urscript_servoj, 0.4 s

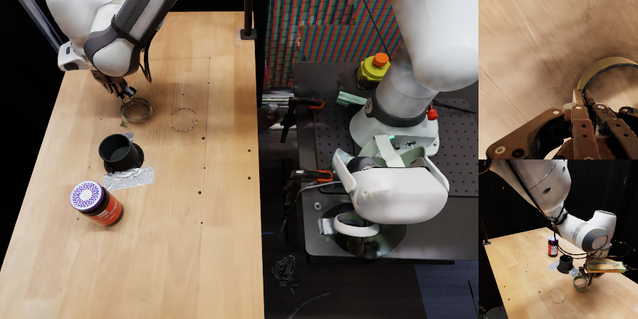R joints -15 46 12 -91 -12 136 -58, 691 -54 30, 0 0 -100, -87 50 0, 4. Camera 326 463 725, 4 -45 -89, -100 -7 -1
servoj([-0.2635, 0.8014, 0.2167, -1.5891, -0.2167, 2.3716, -1.0119])
rq_move(243)

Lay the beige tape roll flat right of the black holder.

servoj([-0.2631, 0.8081, 0.2144, -1.5845, -0.2193, 2.3757, -1.0101])
rq_move(254)
